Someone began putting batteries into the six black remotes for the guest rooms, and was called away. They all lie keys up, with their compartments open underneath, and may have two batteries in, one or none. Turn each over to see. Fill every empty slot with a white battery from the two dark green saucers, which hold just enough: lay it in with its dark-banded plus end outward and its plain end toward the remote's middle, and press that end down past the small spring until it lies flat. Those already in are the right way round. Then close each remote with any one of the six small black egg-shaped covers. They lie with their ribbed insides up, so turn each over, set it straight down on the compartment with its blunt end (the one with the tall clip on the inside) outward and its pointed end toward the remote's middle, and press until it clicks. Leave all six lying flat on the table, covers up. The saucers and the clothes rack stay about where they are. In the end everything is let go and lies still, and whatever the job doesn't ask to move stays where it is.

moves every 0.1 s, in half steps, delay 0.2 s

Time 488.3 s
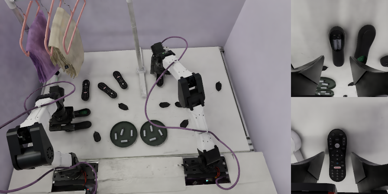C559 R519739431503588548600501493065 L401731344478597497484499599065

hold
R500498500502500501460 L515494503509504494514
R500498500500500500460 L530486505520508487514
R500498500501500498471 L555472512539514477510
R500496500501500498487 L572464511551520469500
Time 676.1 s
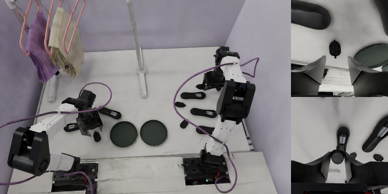C559 R579720394508599509504509400033 L432733335500600509590496543056

R510510488491506499490 L495504492495504504500
R504502493 L498502496
hold
R498496503
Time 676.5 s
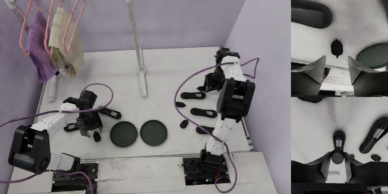C559 R580723392508600503501503400033 L432734334497600506591500541056

R498498503
hold
hold
hold
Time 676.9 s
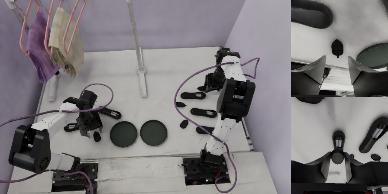C559 R581722392509600502500502400033 L432734333497600506591500541056

R498512506503498499490 L502512511506498499500
R501522510506498499490 L504524524508496498500
R500542507 L503536521508496498500
R500560500 L500548514506496499500
R499566494498496499490 L495546497500496500500
R501558496 L492542487497496501500
R500548500 L494530491
